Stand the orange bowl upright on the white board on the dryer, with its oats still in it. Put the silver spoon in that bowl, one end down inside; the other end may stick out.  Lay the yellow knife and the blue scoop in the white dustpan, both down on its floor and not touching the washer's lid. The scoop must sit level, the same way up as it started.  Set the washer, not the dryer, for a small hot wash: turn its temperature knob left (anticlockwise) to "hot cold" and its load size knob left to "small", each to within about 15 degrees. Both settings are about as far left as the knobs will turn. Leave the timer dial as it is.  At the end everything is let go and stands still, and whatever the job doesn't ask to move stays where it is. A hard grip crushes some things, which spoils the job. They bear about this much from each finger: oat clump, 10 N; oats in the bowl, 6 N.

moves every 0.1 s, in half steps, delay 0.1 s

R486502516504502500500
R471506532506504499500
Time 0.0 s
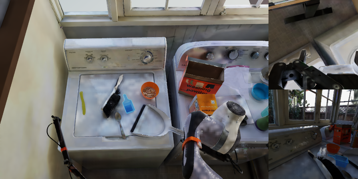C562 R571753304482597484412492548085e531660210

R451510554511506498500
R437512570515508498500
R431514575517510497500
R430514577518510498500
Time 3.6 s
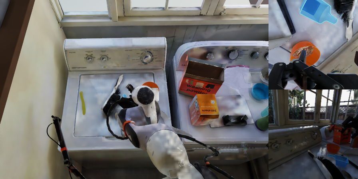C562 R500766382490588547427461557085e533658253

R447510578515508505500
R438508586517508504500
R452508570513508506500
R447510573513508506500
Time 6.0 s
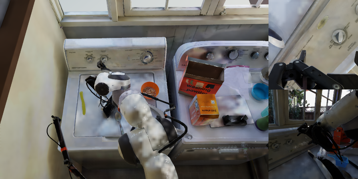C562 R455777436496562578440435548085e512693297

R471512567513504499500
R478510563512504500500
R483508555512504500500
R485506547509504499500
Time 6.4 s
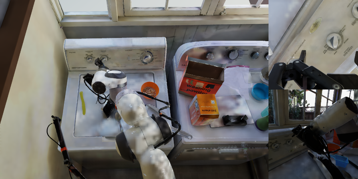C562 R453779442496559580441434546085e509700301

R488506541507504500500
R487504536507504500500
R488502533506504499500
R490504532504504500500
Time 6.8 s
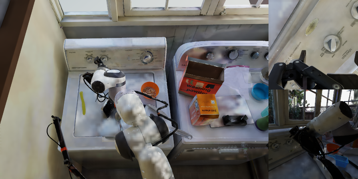C562 R451780446496557582441433544085e508705303

R490504530504504500500
R491502524
R494500518
R497498514
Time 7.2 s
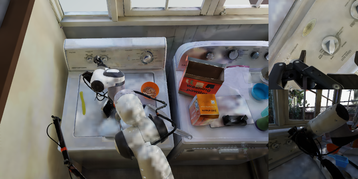C562 R450781448497556583442432544085e508708304

R497498511
R499498510
R498498508
R497498507
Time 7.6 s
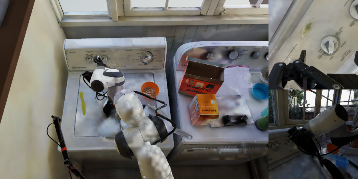C562 R451781449497556583442432544085e507709304

R496500505
hold
hold
hold
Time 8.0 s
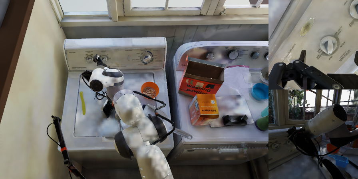C562 R450781449498556583441432544085e507710305

hold
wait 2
R498502508
R497506514
R493508519
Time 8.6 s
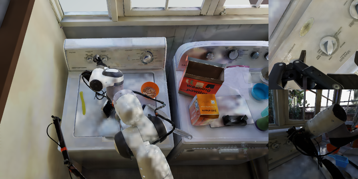C562 R450781450498556583441432544085e507711305

R494508518
R497510518
R498510520500500500500
R499510522
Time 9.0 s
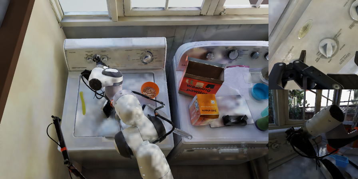C562 R449782452499556583441433545085e507715306

R498510523
R497508518502500499500
R498504515
R497502511
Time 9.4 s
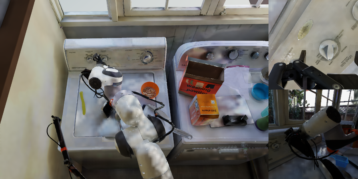C562 R449784454499556583441433545085e507717307

R498498508
R499498506
R500498504500498500460
R501500502500498500460
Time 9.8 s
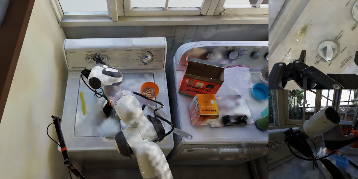C562 R449783455499556583440433544082e507719307

R501500502500500500460
R500502500500500500460
R499500498500500500460
R499500498500500500465
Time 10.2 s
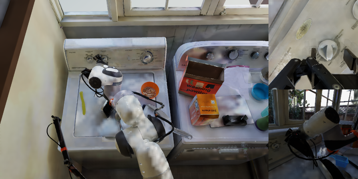C562 R449784455499556583440433544037e507719308

R499500498500500500474
R499500498500500500484
R499500498500500500494
hold
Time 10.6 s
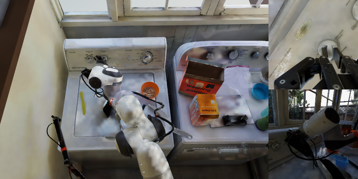C562 R449784455499556583440433544016e507719308

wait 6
R499500498500474462500
R500500500500448425500
R502500499500428394500
R503498501502418379500
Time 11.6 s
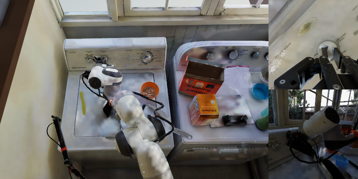C562 R448784454499556583418453531016e507719308

R504496502503416376500
R501494502503436406500
R501494502503436406500
R499494503504428396500
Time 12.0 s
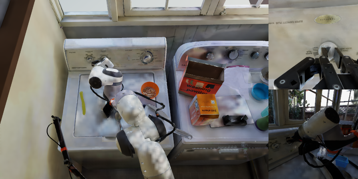C562 R449785454499556583400504496016e508719308

R499494503503420380500
R498492501502418379500
R497494502502438409500
R497494502503436406500
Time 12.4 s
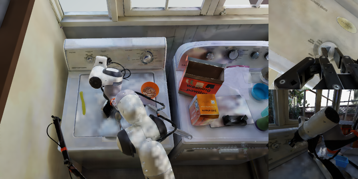C562 R449784454499557582425554462016e509719308

R497494502503428395500
R494494501503418380500
R494496501504416377500
R494496501502436409500
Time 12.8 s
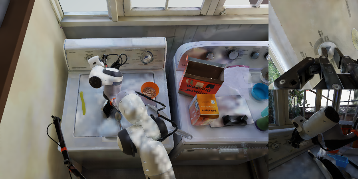C562 R450784455500556583482581444016e509719309

R494498501503436406500
R494498501502454435500
R496498500502470458500
R497500502502486480500
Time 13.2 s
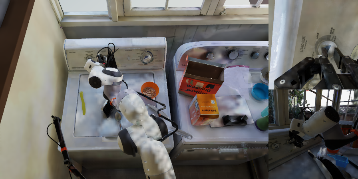C562 R449784454499556583527580446016e510719309

R497500502502494492500
R497500502502496496540
R497500502501498497540
R499500503502498499540
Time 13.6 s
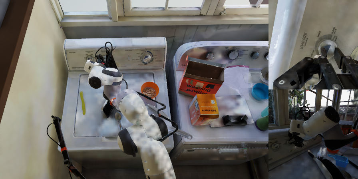C562 R448784454499556583531579447029e510719309

R502498503500500500540
R506498506500500500540
R505498504500500500538
R502498503500500500528
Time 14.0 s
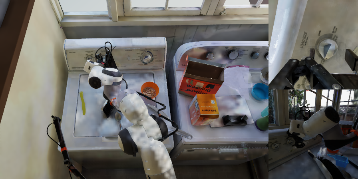C562 R449784455499556583531579447066e510720309

R498500501500500500519
R497500499500500500510
hold
hold
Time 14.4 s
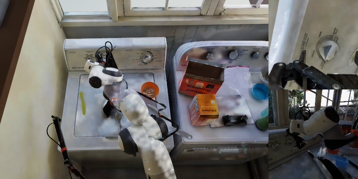C562 R449784455499556583531579447085e510720309

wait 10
R500500500501526539500
R500500500499552578500
R500500500498574610500
R500500500498582621500
R500498500500562594500
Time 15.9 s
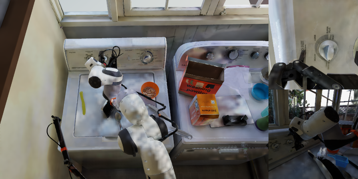C562 R449784455500556583473579446085e509720309

R499498498501562596500
R499498498501568608500
R499498498500578622500
R499498498501582627500
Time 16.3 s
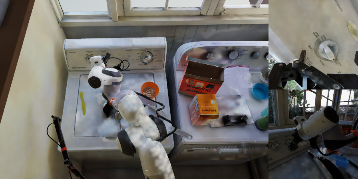C562 R449784455500556583421551466085e508720308

R499498498499560597500
R499496498500562599500
R501496497499568609500
R502498499499578623500
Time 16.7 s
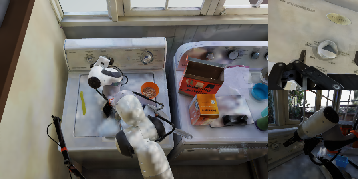C562 R448784455500556583401511493085e507720308

R501498497498584630500
R494490483500564606500
R486482466502544579500
R467480459502530560500
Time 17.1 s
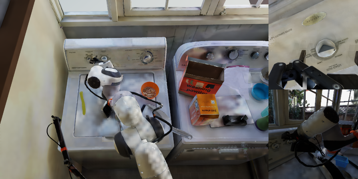C562 R446782454498554584416454528085e504719306

R453478454500524554500
R441482461501522551500
R436488469501520551500
R459496479500514538500
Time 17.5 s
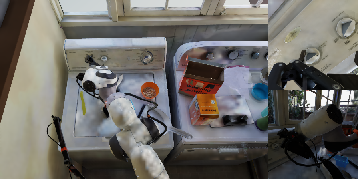C562 R436780450495552585431437535085e500718304

R464502492499512533500
R467506504501510532500
R467508511501510532500
R472510512502508527500
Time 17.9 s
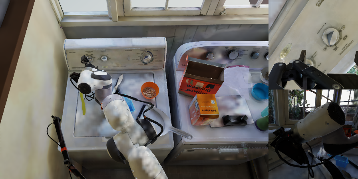C562 R430779448493551586443427538085e498719303

R478516518500508523500
R483516522501506521500
R490516525501506521500
R495516526500506519500
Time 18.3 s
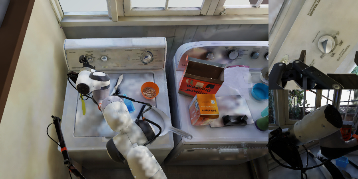C562 R426781449490550586450423539085e497726304

R498516527500508519500
R500514526502508518500
R500514526501506516500
R501510521501504513500
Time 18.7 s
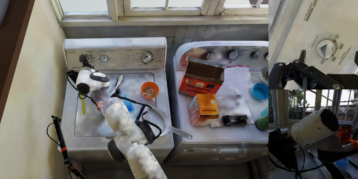C562 R424782452489549586457419541085e498733305

R503508517501502509500
R508504514
R509502511
R511500510
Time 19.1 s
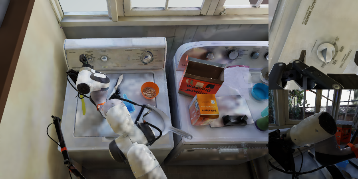C562 R424783453488548587460418540085e498739306

R510502508
R509502506
R507504503
R503504501
